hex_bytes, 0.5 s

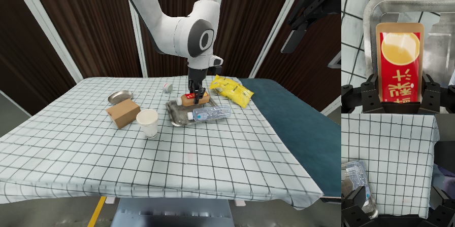R 241 56 209, 0 100 -2, -3 -2 -100, 85. L 109 306 447, 1 100 0, 23 0 -97, 49. Camera 357, -1 67 74, 100 2 0

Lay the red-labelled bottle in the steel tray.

8008008008008008000017FD800804800800800E5D
